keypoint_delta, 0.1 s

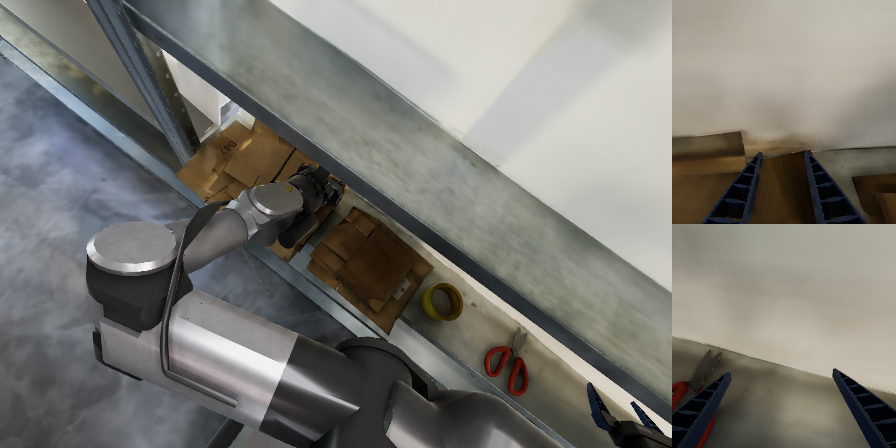R 726 611 -132, 31 60 73, 93 -2 -37, 101. L 113 671 389, 50 55 67, 80 0 -59, 41. Camera 735, 17 92 35, 98 -18 0

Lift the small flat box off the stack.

L494509502505499496498499502
